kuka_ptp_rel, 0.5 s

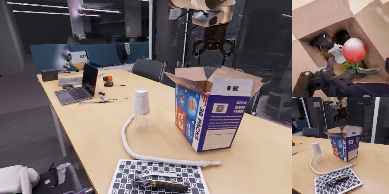R joints 17 27 -8 -84 13 128 145, 753 170 334, 29 19 -94, 61 -79 3, 88. Camera 166 -208 454, 53 76 -38, 82 -57 0

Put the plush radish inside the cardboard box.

PTP_REL {A1 0.19, A2 0.16, A3 -0.22, A4 0.29, A5 -0.16, A6 -0.24, A7 0.32}
GRIP(88.2)
